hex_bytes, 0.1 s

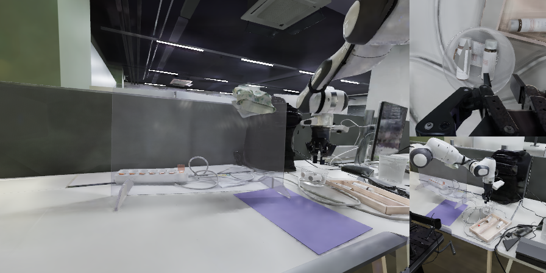R 554 172 787, 1 100 -6, 30 -6 -95, 34. Camera 290, 1 10 99, 100 -5 0

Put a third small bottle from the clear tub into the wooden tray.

8067F58547FF80982A9F0
